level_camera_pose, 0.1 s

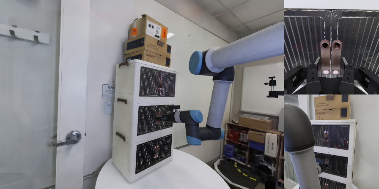R 150 202 860, -60 26 76, 78 0 62, 42. Camera 623, 0 3 100, 100 -5 0
R537551465440526576578500562042

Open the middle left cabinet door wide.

R537550465440526576578500562002
